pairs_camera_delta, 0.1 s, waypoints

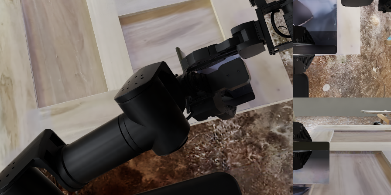R 102 -79 762, -86 34 39, 45 13 88, 20. L 201 15 772, 55 9 83, 25 93 -26, 20. Camera 797, 0 -28 -96

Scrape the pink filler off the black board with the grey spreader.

R: position x=-5 y=+2 z=-11 rotation rx=-0.3 ry=+0.0 rz=-0.1 grip=-20 | L: position x=+0 y=+0 z=+0 rotation rx=+0.1 ry=+0.0 rz=+0.1 grip=-20
